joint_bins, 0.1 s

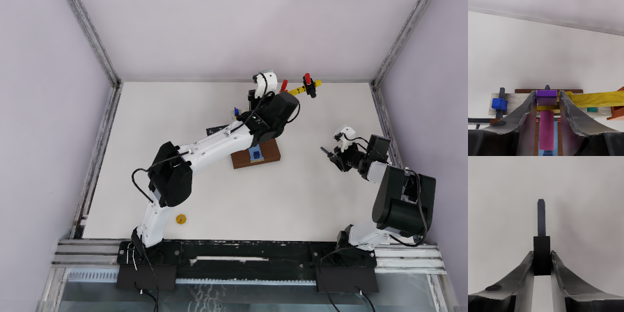R joints -18 88 34 6 -41 -43, 341 -321 57, 68 47 -56, 63 -77 12, 16. L joints -53 120 108 -23 -62 -30, 430 -27 256, 94 23 -26, 23 -97 -1, 20. Camera -185 27 990, 49 1 -87, 1 -100 -1

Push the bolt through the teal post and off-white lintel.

130 135 130 139 124 122 0 128 128 128 128 128 128 0
